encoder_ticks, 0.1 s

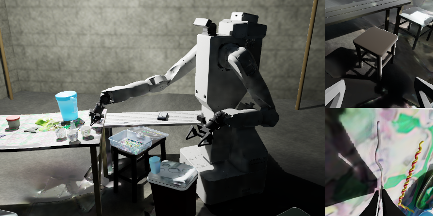R joints -49 -14 38 47 53 -22 57, 857 -171 583, 48 -5 -87, 87 -8 49, 5. L joints -33 8 25 -132 21 35 -3, 395 451 678, 88 27 -38, 30 -96 0, 89. Camera 979 1657 1347, -30 -89 -34, -95 32 0
1486,1888,2478,2583,2650,1794,2696,5,1671,2134,2331,550,2287,2444,2011,89

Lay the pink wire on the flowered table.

1484,1895,2475,2565,2647,1804,2680,1,1671,2134,2331,550,2287,2444,2011,89
